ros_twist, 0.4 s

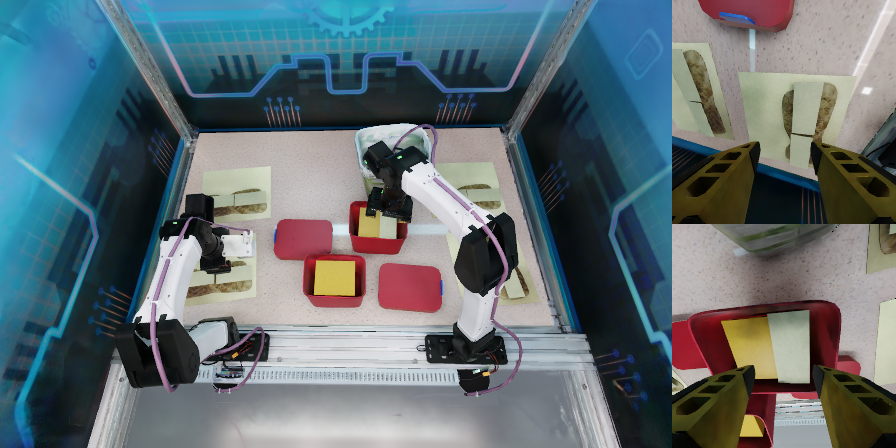R 316 -109 149, 7 4 -100, -17 -98 -6, 59. L 218 325 118, 21 2 -98, -97 -14 -21, 53. Camera -155 -9 975, 48 4 -88, 1 -100 -4

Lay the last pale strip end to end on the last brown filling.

right_twist: {linear: {x: -0.002, y: 0.000, z: -0.001}, angular: {x: -0.01, y: 0.01, z: 0.01}}
right_gripper: {position: 0.060}
left_twist: {linear: {x: 0.000, y: 0.000, z: 0.000}, angular: {x: 0.00, y: 0.00, z: 0.00}}
left_gripper: {position: 0.054}
